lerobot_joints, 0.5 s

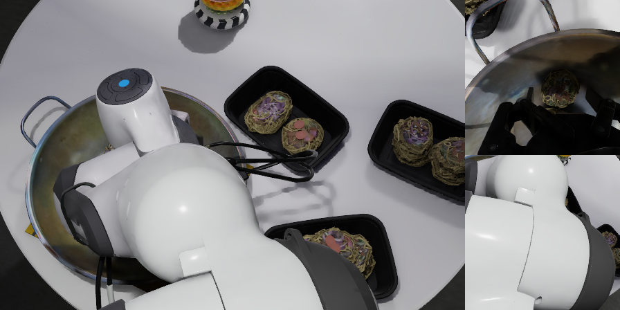R joints -18 37 3 -109 -9 136 -8, 557 -171 34, -19 -4 -98, 0 100 -4, 88. Camera 141 -13 1105, 40 -25 -88, -53 -85 0
{"j1.pos": -18.1, "j2.pos": 36.9, "j3.pos": 2.7, "j4.pos": -108.8, "j5.pos": -8.9, "j6.pos": 135.7, "j7.pos": -8.1, "grip.pos": 100}

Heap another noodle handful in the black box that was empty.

{"j1.pos": -18.1, "j2.pos": 38.1, "j3.pos": 2.5, "j4.pos": -109.0, "j5.pos": -9.1, "j6.pos": 137.2, "j7.pos": -7.9, "grip.pos": 100}
